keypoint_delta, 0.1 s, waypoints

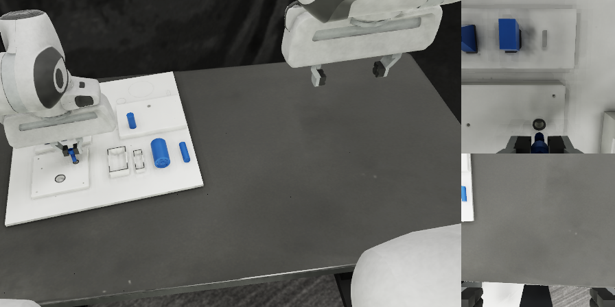R 168 379 490, 2 100 2, 98 -2 19, 78. L -329 646 587, 4 99 -15, 97 0 25, 12. Camera 700, 0 75 66, 100 0 0

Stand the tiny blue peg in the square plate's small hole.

L500507502495500499504500502
